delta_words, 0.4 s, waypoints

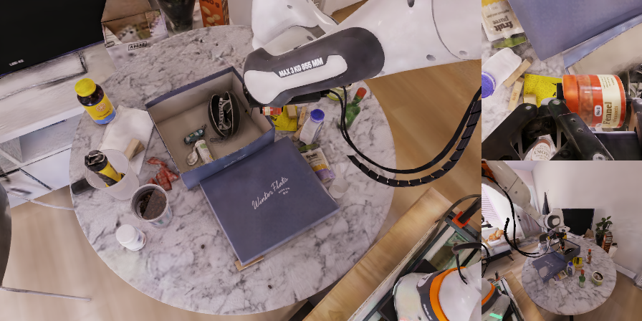R 71 659 481, 5 100 2, -100 5 -4, 47. Camera 884, -1 89 45, 100 1 0

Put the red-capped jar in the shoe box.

R left 112 down 4 away 13 ccw 5 tipright 5 close 40
